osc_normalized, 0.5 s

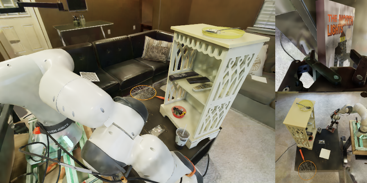R 413 -293 6, 31 61 -73, 34 64 69, 83. Camera 82 -498 900, 42 70 -58, 85 -52 -1

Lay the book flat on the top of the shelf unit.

[-0.002, -0.002, 0.009, -0.010, -0.004, 0.004, 0.50]
